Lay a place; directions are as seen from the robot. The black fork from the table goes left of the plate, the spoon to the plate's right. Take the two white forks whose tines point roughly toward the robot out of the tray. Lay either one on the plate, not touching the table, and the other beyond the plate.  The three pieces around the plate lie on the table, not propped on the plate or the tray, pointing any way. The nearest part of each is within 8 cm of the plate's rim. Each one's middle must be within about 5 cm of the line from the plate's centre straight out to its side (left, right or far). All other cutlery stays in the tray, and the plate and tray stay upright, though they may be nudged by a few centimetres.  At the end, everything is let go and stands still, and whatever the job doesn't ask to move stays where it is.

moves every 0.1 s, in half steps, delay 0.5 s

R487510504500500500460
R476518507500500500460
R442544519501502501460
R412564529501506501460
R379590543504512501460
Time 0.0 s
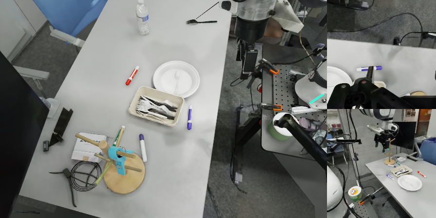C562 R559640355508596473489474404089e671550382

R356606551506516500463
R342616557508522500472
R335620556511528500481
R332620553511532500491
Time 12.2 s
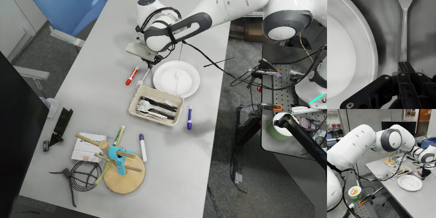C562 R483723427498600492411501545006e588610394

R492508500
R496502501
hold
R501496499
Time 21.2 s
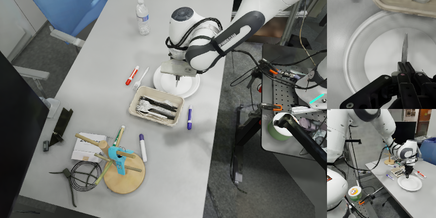C562 R516711401501600500402501520007e608575379

R510504586499434501493
R512504596499404501493
R512502593497388500493
R510502583496378501493
R509500576496374501493
R506500574496372501493
R506502574496370501493
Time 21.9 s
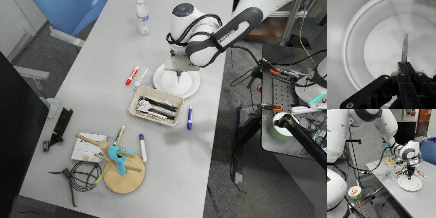C562 R518712411501600502400501496007e608575383

R504502575496370501493
R502502578496370501493
R500502588496380501493
R499504595497392503493
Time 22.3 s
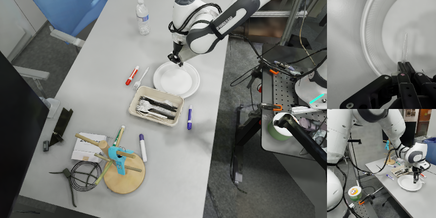C562 R521712424502600502420502439007e608575392

R496524583497424503493
R495548571496452501493
R487570541496474501493
R479586521497484503493
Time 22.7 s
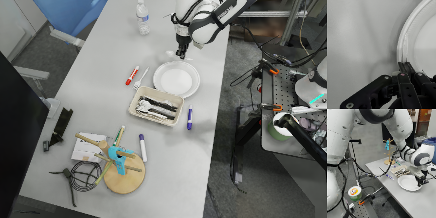C562 R524712436502600501472502404007e610575400

R475580509497490503493
R473570504497492503493
R475546509497494503493
R475528511499494504493
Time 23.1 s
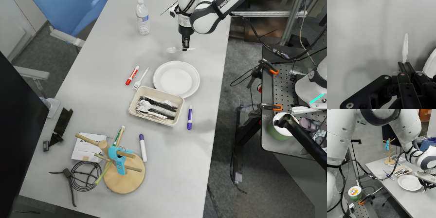C562 R527714447502600501501501400007e611576407

R477516514499494504493
R479512513499494504493
R480512511
R483512511
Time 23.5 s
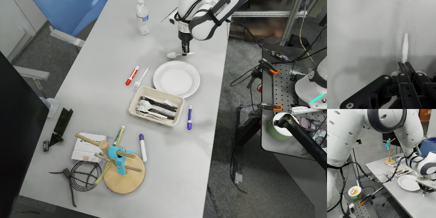C562 R526723446502600500503500400007e607581409

R484514510
R490512507
R493510504
R496504499
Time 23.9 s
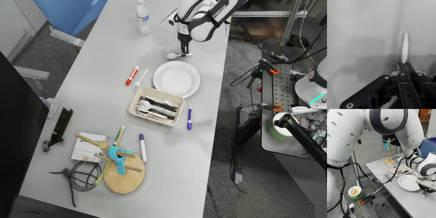C562 R525724447501600501504501400007e606582410

R497500497
R499496496
R501494496
R503496497
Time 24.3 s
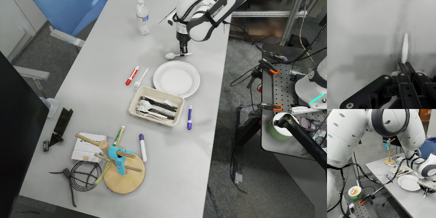C562 R524725448500600500506500400007e606584411

R503496497
R503496497
R503496497
R504496499
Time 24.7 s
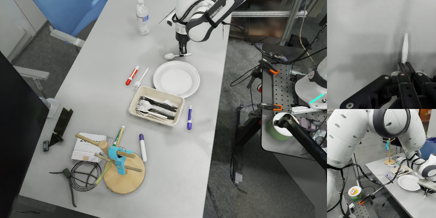C562 R523726448500600500507500400007e605585411

R504496499
R504496499501500499520
R504496499501500499520
R504496499501500499519
R504496499501500499510
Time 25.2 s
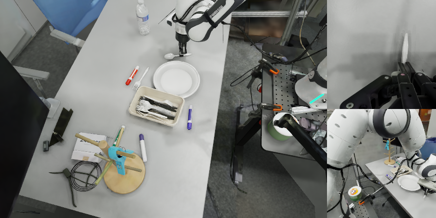C562 R523726448500600500506500400007e605585411

R506498500
R507498501
R507500501
R507500501
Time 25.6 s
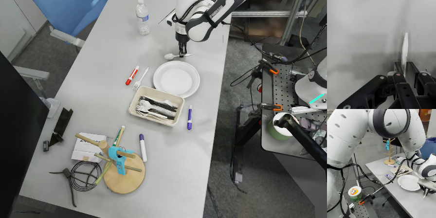C562 R523726448500600500506500400026e605584411

R506500500
hold
hold
hold
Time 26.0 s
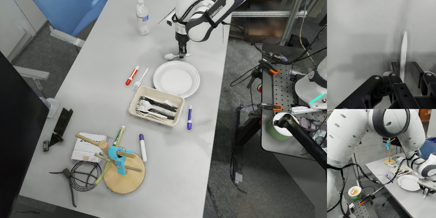C562 R523725448500600500506500400027e605584411

R500486500
R500472500
R501438507
R504410513
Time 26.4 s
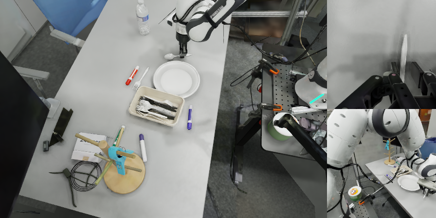C562 R524725448500600500506500400027e606584411

R516408544500502500528
R529418571500500500528
R543454607499500499526
R551486633497498500516
R554510655497496500507
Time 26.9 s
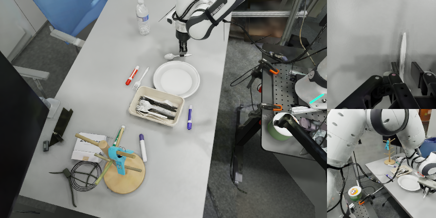C562 R523720449500600500506500400027e608581410

R549520667497496500500
R539524671496494501500
R530528671496494501500
R522530657496494501500
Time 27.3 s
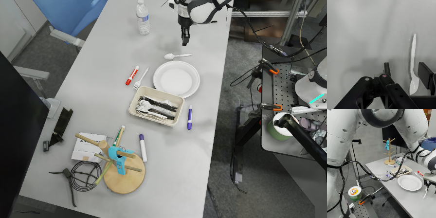C562 R528708461501600502504502400056e613577412

R515532644497494503500
R503544613497496503500
R495554588497496503500
R486568554497496503500
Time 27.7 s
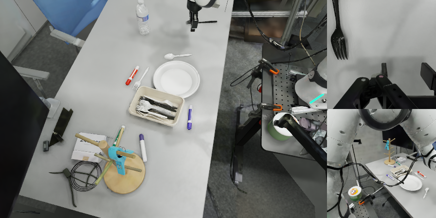C562 R540708486502600502505501400055e616579421

R480578531497496503500
R479574518497496503500
R477566517499496504500
R476556518500496506500
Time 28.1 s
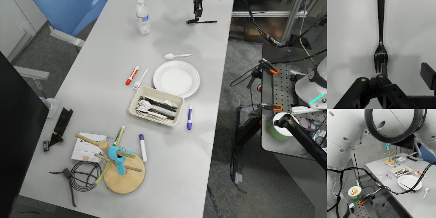C562 R545711504502600501505501400055e616585429

R476548518500496506500
R475538517499498507500
R476530516500498508500
R477524517500498508500
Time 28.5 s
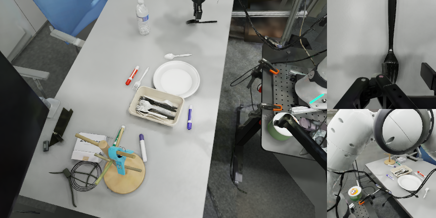C562 R546719505503600500505500400055e614591432

R479520516501496507500
R480518514500496506500
R480518514500496506500
R483518511
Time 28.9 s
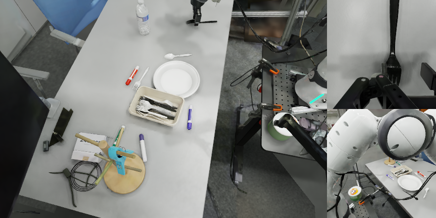C562 R545723506503600500505500400055e613593433

R487516510
R493510507
R497502503
hold
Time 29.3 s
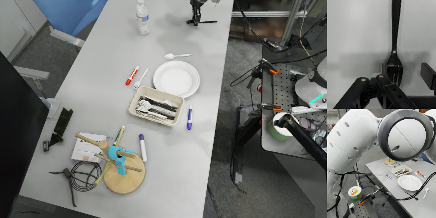C562 R544723506502600500506500400055e613595434

R500494497
R501494496
R503496494
R504496496
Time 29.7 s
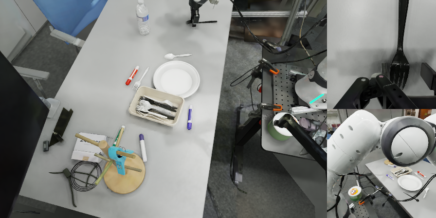C562 R543726508501600500507500400055e612597435

R504496496
R504496496
R504496496
R504496496
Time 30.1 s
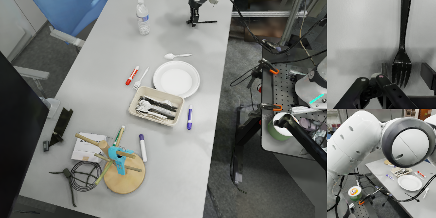C562 R542726508500600500507500400055e612597435

R507496501500502500487
R510496507500502500487
R510498507500502500460
R510498504500500500460
R507498501500500500460
R506498500500500500468
R504498499500500500475
R504498499499500499475
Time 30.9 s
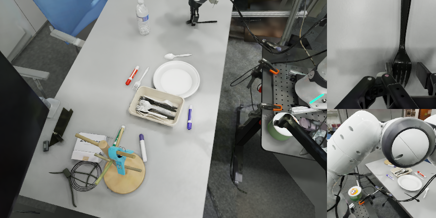C562 R543726509500600500507500400042e613597435

R504500499499500499475
R504500499
R504500499
R504498499
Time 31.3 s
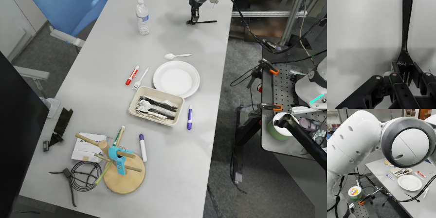C562 R543725509500600500507500400025e613597435

R504498499
R503486500
R501476499
R500446500
R500422500
R503402500
R504394499
R506412497
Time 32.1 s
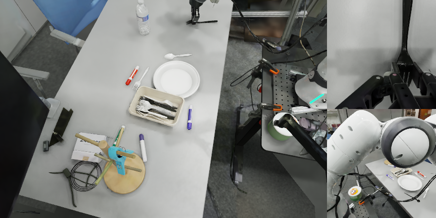C562 R543724509500600499507499400025e613596435

R508434497
R508466497
R508490500
R507504501
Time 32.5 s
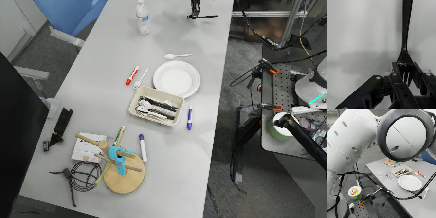C562 R542712509500600499507499400025e615591433

R506508503
R501506504
R497502506
R494500506
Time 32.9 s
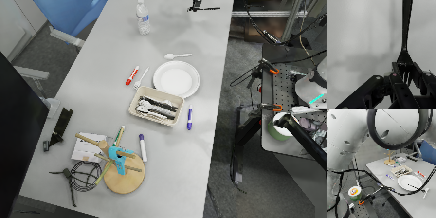C562 R543703509500600499507499400025e618586431

R494500506
R494500506
R494502506
R496502507
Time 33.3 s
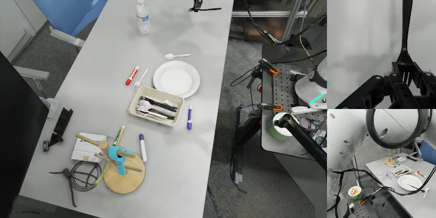C562 R544704508501600498506498400025e618585431

R496502507
R497502506
R499502504
R499502504
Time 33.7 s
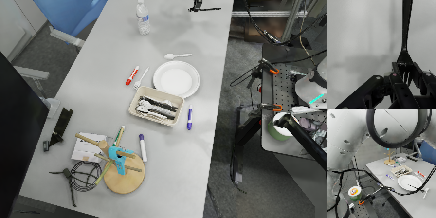C562 R544704508501600499507499400025e618585431

R499502504
R497502503
hold
hold
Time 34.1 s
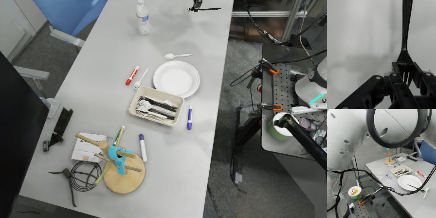C562 R544704509501600500507500400025e617586431

hold
hold
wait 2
R499500484
R497500469
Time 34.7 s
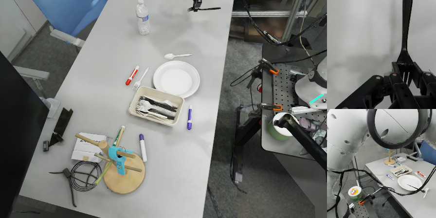C562 R543704509501600500507500400025e617586431

R491500429500498500490
R487500391
R484496346500490500490
R484490315500484500490
R488484296500474500490
R495480289500468500490
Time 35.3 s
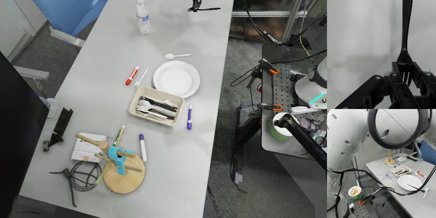C562 R542705507501600500507500400025e617585429

R499480291499462501490
R502480294500458503490
R505482299500454503490
R505484302501450501490
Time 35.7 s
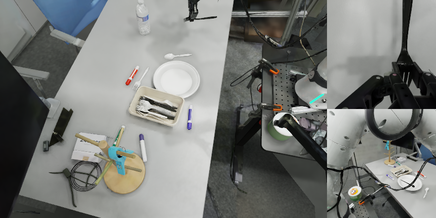C562 R535707486501600500515500401025e615581422

R502484305500448500490
R499484308499446501490
R498484312499446501490
R498486315500446503490
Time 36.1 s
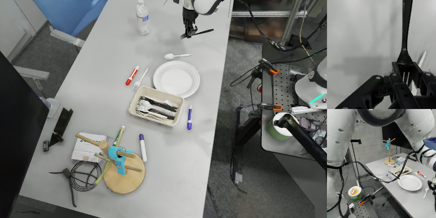C562 R530706456501600500535500406025e616573412

R497488316501446501490
R495488318501446501490
R492488318500444503490
R490488320500444503490
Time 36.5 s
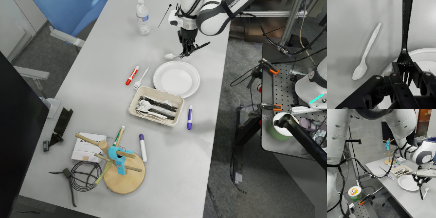C562 R526706427501600500557499418025e617569403

R490490323499446501490
R485492325500448500490
R478494323500452500490
R474498322499458499490
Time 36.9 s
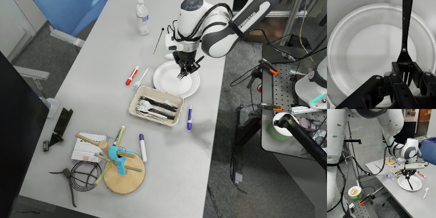C562 R523706398501600500576499435025e616568395

R473502326500466497490
R471504330500474497490
R471514353501486496490
R473524371501492496490
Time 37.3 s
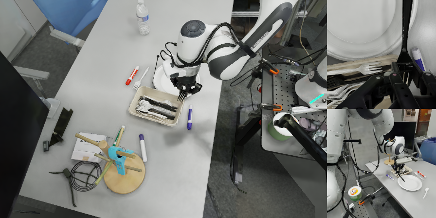C562 R520704369499600500590501456025e614569387

R478536411
R481542445
R489532477
R493518496
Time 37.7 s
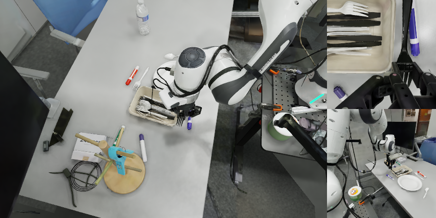C562 R516704343498600500596502470025e609574380

R497504503
R500496503
R503492503
R503494503
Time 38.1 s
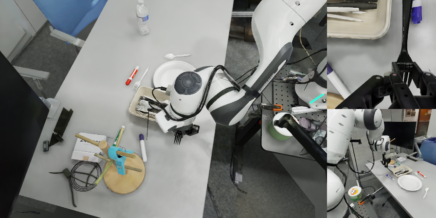C562 R514710330499600500596501472025e605579375

R504496501
R506496500
R506498500
R504498499
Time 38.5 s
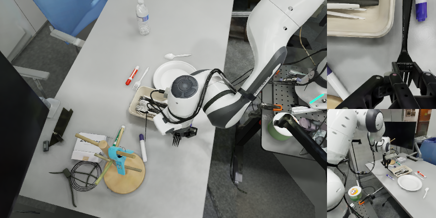C562 R513711331500600500596500472025e603581374

R503498500
R501498501
R503498503
R503498503
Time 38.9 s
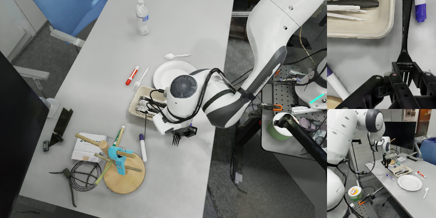C562 R513711331500600500596500472025e603581374

R503512503
R503526503
R503544503
R501556501
R497560497
R493550493
R490544493
R489536492
R486534492
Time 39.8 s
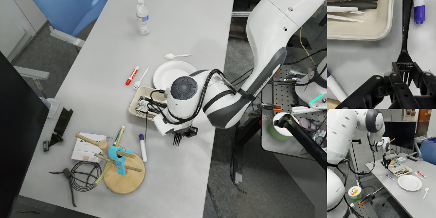C562 R514713332501600502596499472025e602582374

R486532492
R486534492
R484536490
R483536492
